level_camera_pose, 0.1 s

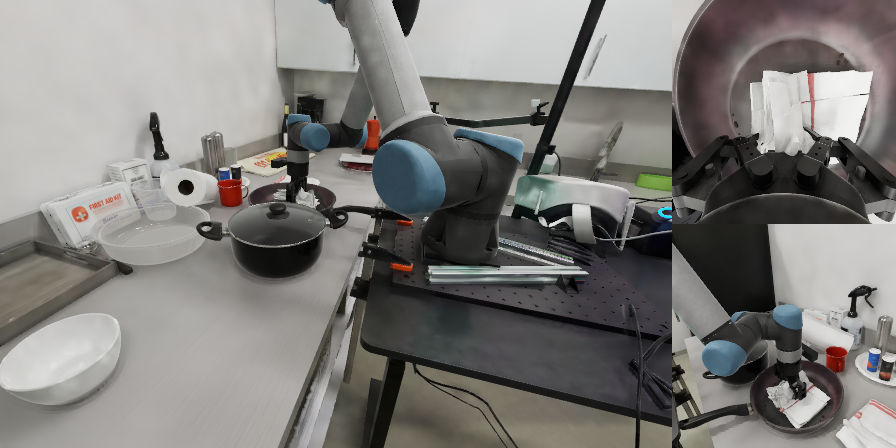R -117 409 923, -2 100 -9, 24 9 97, 53. Camera 444, 3 46 89, 100 -6 0
R471602481498600491524509597053

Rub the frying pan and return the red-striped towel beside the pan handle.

R471602482498599489524511596013
